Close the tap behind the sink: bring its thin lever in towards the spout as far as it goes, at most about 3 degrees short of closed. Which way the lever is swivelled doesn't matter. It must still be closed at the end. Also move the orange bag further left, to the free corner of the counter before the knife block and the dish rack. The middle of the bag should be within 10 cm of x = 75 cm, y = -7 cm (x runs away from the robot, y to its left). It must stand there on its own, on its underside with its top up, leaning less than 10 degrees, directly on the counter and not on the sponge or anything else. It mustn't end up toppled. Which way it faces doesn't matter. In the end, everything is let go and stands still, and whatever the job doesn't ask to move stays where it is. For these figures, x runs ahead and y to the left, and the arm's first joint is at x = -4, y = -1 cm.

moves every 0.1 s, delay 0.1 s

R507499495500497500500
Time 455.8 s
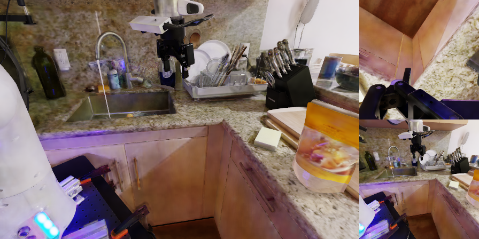C528 R493539399506599515434493574088e405441311

R514499491500494500500
R531497480500488500500
R545496471500483500500
R557495463500478500500
R562495459499476500500
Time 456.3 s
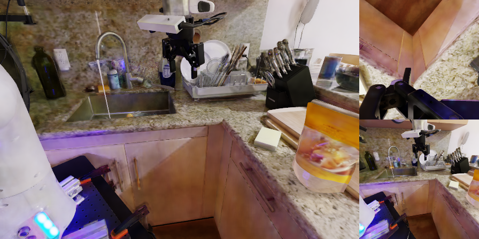C528 R501538393505598517425493566088e407441311

R563494459499474500500
R563494461498474501500
R562494463499473501500
R563494464499473501500
R564495464499473501500
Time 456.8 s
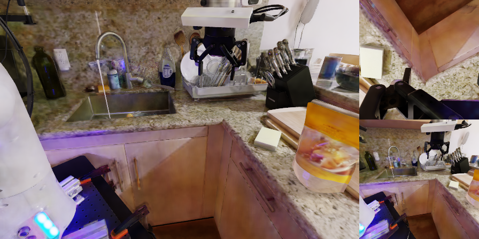C528 R526536375502599517407495536088e419441316

R564495464499473502500
R565495464499473502500
R566495465500473501500
R567495465500473501500
R567495464500473501500
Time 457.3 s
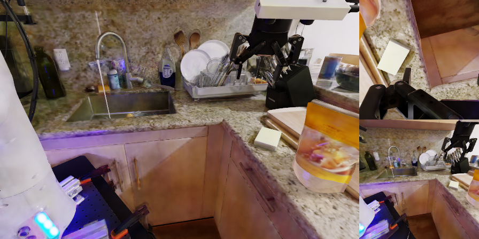C528 R548534359497599517400496504088e435444325

R568495464499473501500
R569495464499473501500
R569495465500473501500
R568496465500474501500
R562497470500476501500
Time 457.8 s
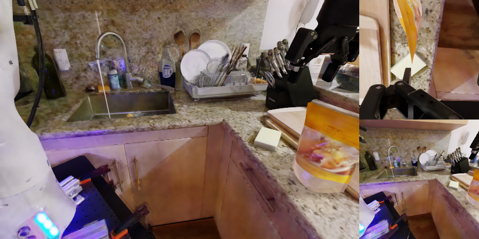C528 R569532345493599514403497475088e453453332

R556498475500478501500
R544499484501483501500
R534499490501487501500
R522499496501491501500
R513498500501494501500
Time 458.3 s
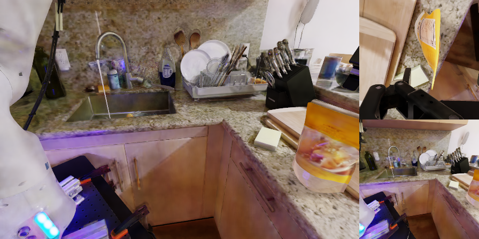C528 R586532334490599511411496455088e472468330

R506497503502496501500
R502497504502497501500
R500497504503498501500
R500498503503498501500
hold
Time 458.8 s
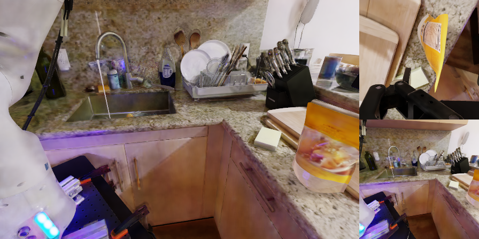C528 R587531335490599511412496452088e475472330

hold
hold
hold
hold
hold
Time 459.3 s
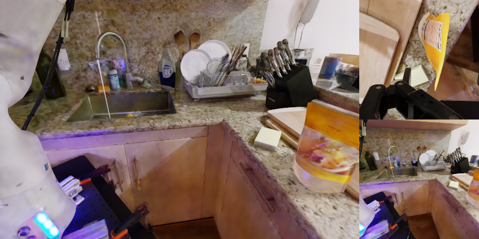C528 R587531335489599513413496451088e476473329

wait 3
R498508500499501501500
R496517500
R495528500499501502493
R494537500498502502494
R495541501498502502489
R494541502498501501494
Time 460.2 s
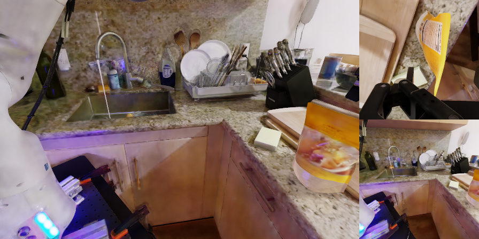C528 R586538335486598513413494452081e476473329

R494538502498501500480
R493536502498501499486
R493530501498500499478
R493526501498500499487
R494516500499500498460
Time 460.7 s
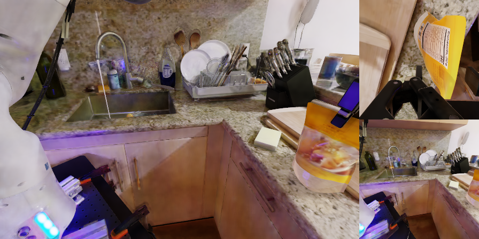C528 R585551336484598512412492453058e477474331

R495509499499500498460
R496503499499499498460
R496500499499499498460
R496498499499499498466
R496498499499500498476
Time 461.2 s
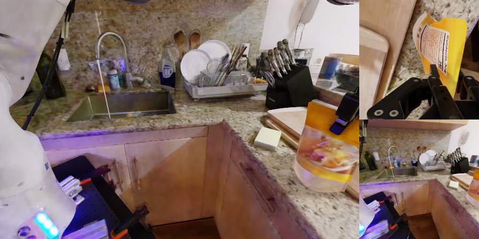C528 R585555336485598512412492453014e476474332

R494499499499500499486
R493500498499500500491
R494501498499500500493
R497501498499500500493
R499501498499500500494
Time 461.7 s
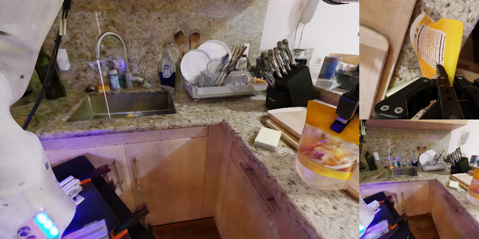C528 R584554337486598512412493453005e474472332

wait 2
R502500500
hold
R502490500
R502480500
R501469502
R499460504
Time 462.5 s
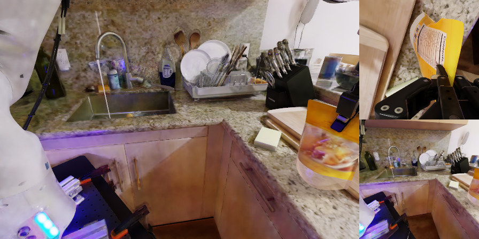C528 R584553336487599511412494452005e474471332

R497460507
R497463509
R498477507500502502495
R498488504500502503495
R499497502499502503495
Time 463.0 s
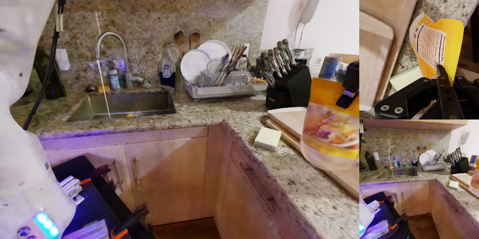C528 R583539339488599511413495451005e472468332

R499500501499502503495
R500501501499502502495
R500501501499502502495
hold
R502501500
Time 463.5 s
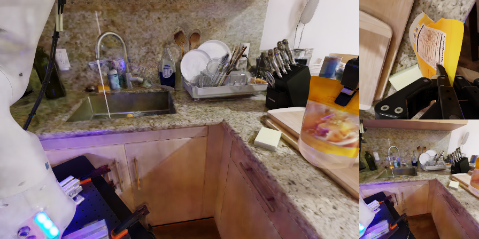C528 R582539339487598511412493452005e472468332

R503501500
R503501499
R502501499
hold
hold
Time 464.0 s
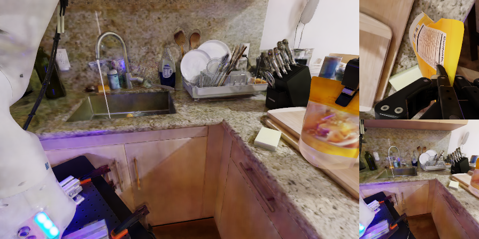C528 R583540339486598510412492453005e473470332

hold
hold
R497499510501502500495
R495499519501504500495
R490499540501508500495
R485498557500511500495
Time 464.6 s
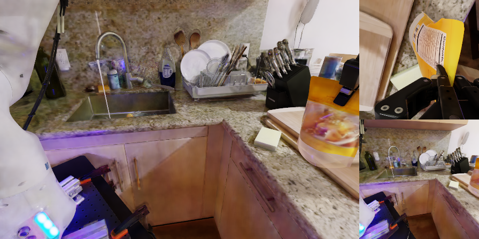C528 R583540343486598511411492456005e473470334

R481497572500514499495
R478497579501516498495
R476497579501517498495
R475497576502517499495
R475497573502517499495
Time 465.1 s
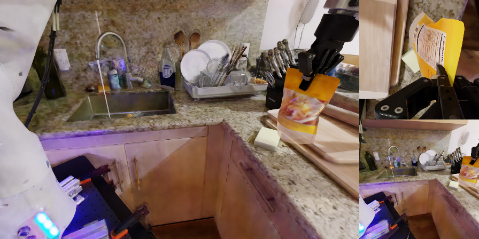C528 R578539372488599512404491473005e469468342

R476498572502518499495
R477499572503518499495
R477499573503518499495
R478499574503518499495
R479499574503518499495
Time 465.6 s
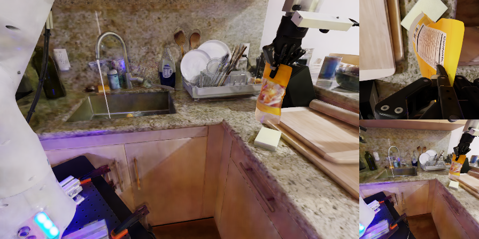C528 R570539401491599514401491494005e464468350

R481499575502518499495
R483499575502518499495
R487501576502517498495
R489503577502517498495
R493512569501515498495
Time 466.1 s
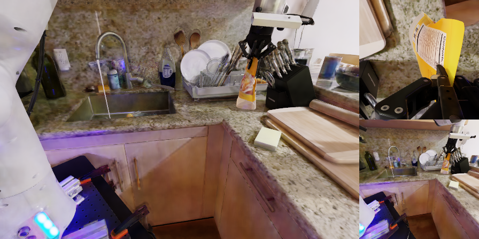C528 R562537426493599516401491513005e461470357

R496520560501514498495
R501532541501509498495
R505540525502506498495
R506537512502503499495
R505531506502502499495
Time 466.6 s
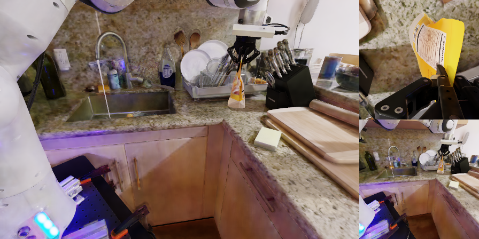C528 R560546444497599516404493525005e462478365

R502523503
R500517503
R499510503
R498506503
R498504503
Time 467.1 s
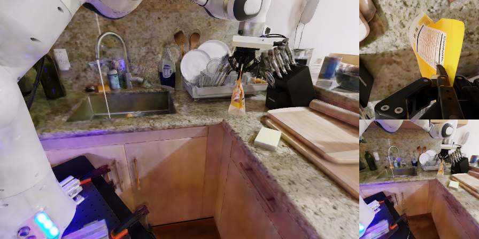C528 R561554444497599515404493527005e463480366

R498503503
R498503503
R498503503
R497503501
R497501500
R497499498
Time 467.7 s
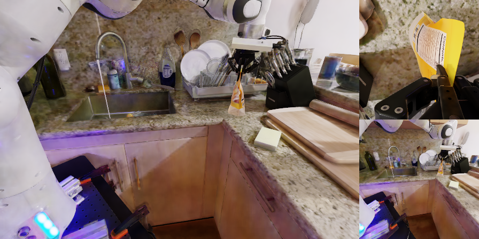C528 R561555446498598518404493528005e463480366

R497498497
R498498496
R499498497
R500498498
hold
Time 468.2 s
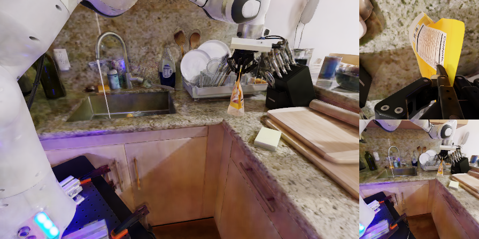C528 R560555445497598517404493527005e462479366

hold
hold
hold
R501500501500500500530
R501500501500500500530
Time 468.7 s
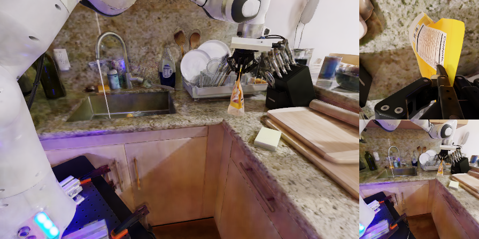C528 R560554445497598517404493527007e462479366

R501500501500500500528
R501500501500500500518
R501500501500500500508
hold
hold
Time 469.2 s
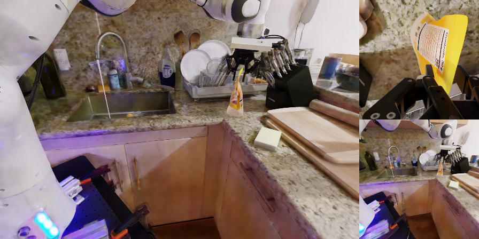C528 R560554445498598518404493527035e462478366

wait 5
R501492498
R501482496
R501466493500500501509
R500454490499500501509
R489450492501500501510
R478452495502500501500
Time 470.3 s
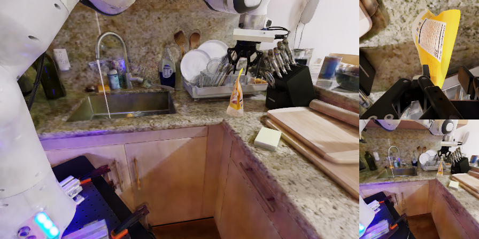C528 R561543445498598519404493525045e460476365

R456468503503499500500
R436484511505498501500
R420498517506497500500
R412504519507497500500
R409506516507497500495
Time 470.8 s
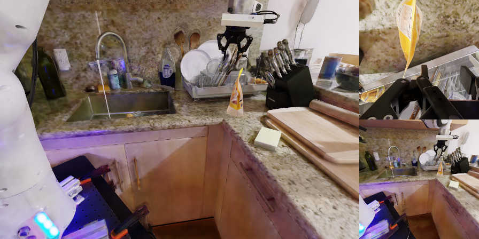C528 R547534451499597525403493522048e452466362

R409505512508498500495
R411504510508498500500
R412503510508498500500
R413502511509498499500
R415501513509498499500
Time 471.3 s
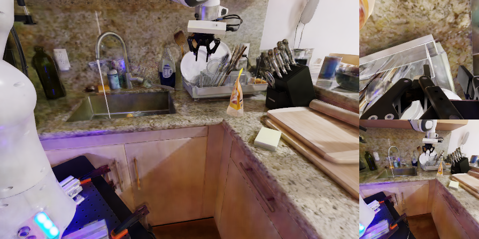C528 R518536462498594535401493515043e437453355

R417502515509497499500
R419502518509497499500
R423503522509497498495
R426504526509498498495
R430506532509498498495
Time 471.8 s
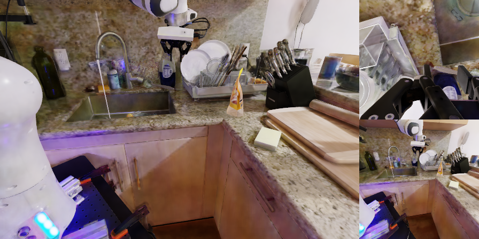C528 R486537475498589546401493508038e426448349

R433507536510497499500
R439508542510497499500
R444510547510497498500
R451514554510496497500
R455518560509496497500
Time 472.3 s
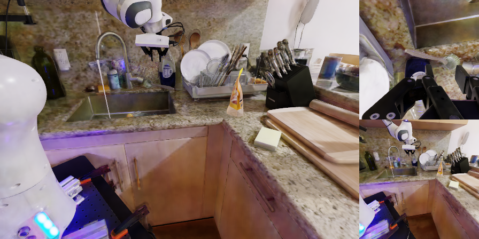C528 R464539489497583556400494503037e422448353

R460519567510496498500
R464519573510495498500
R469520578510495498500
R473520581510495498500
R478520582510496498500
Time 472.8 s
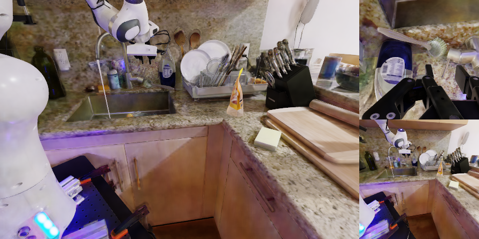C528 R447547514495576565400497497037e422459368

R480520582510496498500
R484518574510496498500
R487515568509496498500
R491511555507497498500
R494507545506497498500
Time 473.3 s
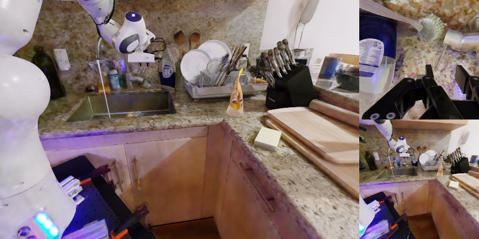C528 R441553535493570571400498493037e423473383

R496503531505498498500
R498500520503499498500
R499499512
R499498508
R499499505
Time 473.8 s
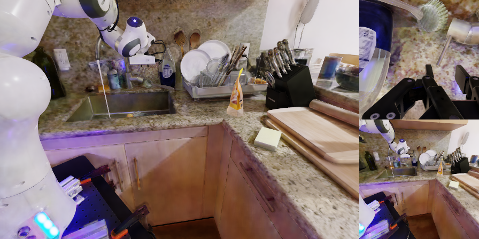C528 R440555543493567574400499491037e423481388

R499500504
R499501503
R499501502
hold
hold
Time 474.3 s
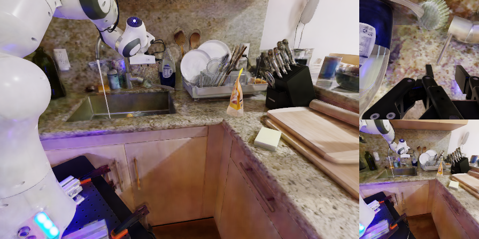C528 R440555544493567574400501490037e423482389

hold
hold
hold
R498508505
R496516510
R494525518
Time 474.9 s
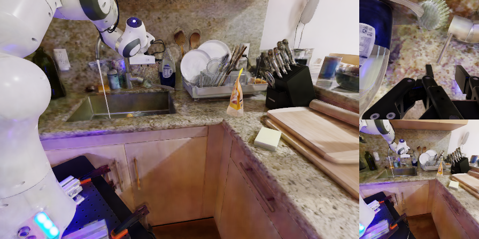C528 R440555544494567574400500491037e423484390

R493532525
R495533530
R497532533
R492522527
R488511519
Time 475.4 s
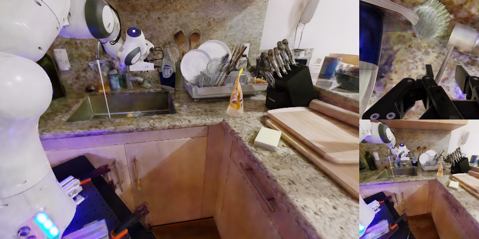C528 R437567553494567574400501492037e421496395

R483500510
R480493503
R480491498
R476491494
R479493493
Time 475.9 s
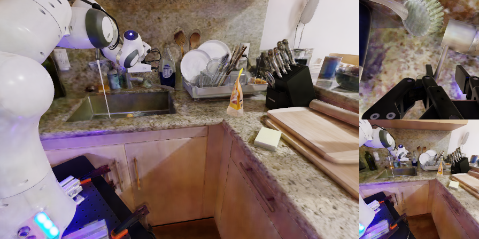C528 R432567556495566575400501492037e419501397

R478495491
R479497489497499501500
R481498487497499501500
R484500486497499501500
R485501486496499501500
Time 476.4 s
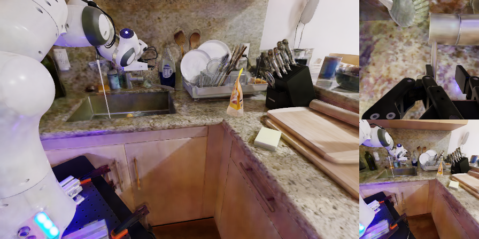C528 R427563556494564576400501492037e416500397

R484501485496499501500
R484501485496499501500
R483501485496499501500
R483502485496499501500
R483502485496499501500
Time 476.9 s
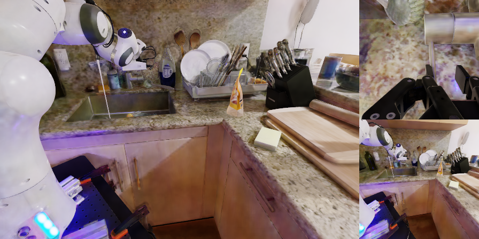C528 R426563556495564577400501492037e415499397

R483502486496498501500
R483502486495498501500
R483501487495498502500
R483501487495498502500
R483501487495498502500
R483501487495498502500
R483501487495498502500
R490500490495498502505
R497498493495498502505
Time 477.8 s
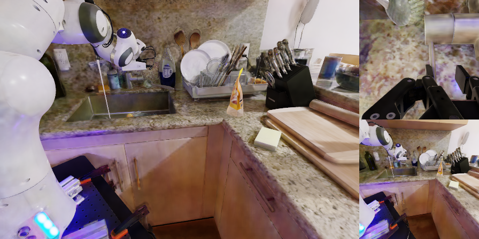C528 R426563556496564577400502493037e415498397

R502491488496498501514
R508484483496498501510
R511473470496498501526
R512467457495498501518
R511465451495497501528
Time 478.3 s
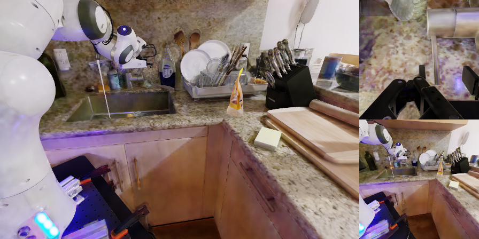C528 R428559554496564577400501493059e416494395

R509466447496497501519
R506474451496497501515
R503482455496497500506
R500491465497497500505
R497497473497498500500
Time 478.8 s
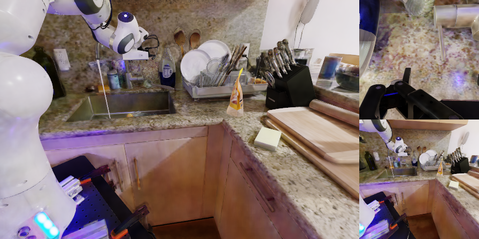C528 R432547544495565576400500493088e419479388

R497500479498498500500
R497501483
R498500485
R498499487
R498498488
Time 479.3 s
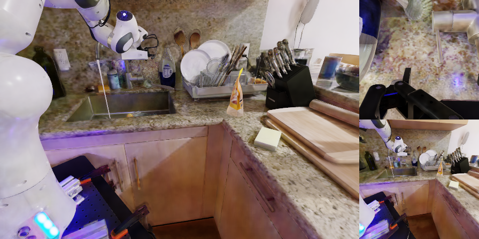C528 R432547541494566575400500492088e420475385

R499499490
R500501493
R500502497
R500503500
R500502502
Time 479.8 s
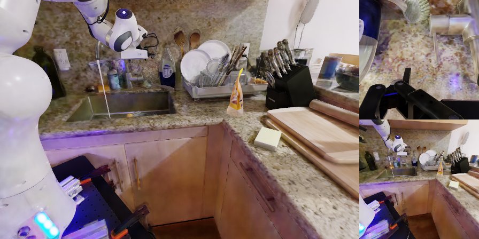C528 R431547538494567574400500491088e420472383

R500501503
R500500503
R500500503
R500500503
R500500503
R500500503
R500500503
R500500503
R500500503
R500501503
R500502503
R500502502
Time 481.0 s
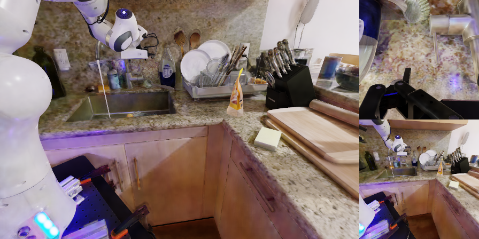C528 R431546538494567574400500491088e420473383

R500502502
hold
hold
hold
hold
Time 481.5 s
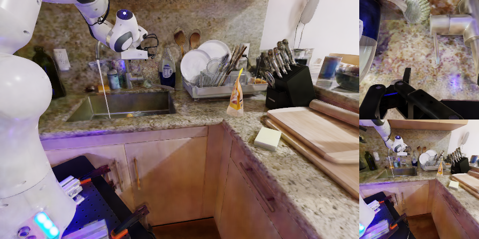C528 R431547539493567574400500491088e420473384

hold
hold
hold
hold
hold
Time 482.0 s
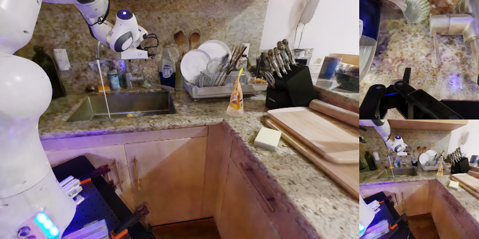C528 R431547539493567574400500491088e420473384

hold
hold
hold
hold
hold
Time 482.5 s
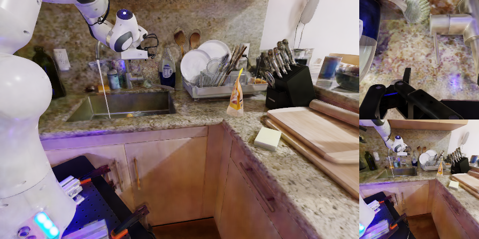C528 R431547539493567574400500491088e420473384

hold
hold
hold
hold
hold
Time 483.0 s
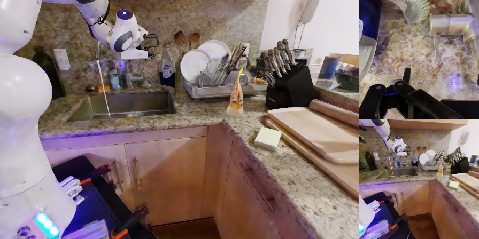C528 R431547539493567574400500491088e420473384

done
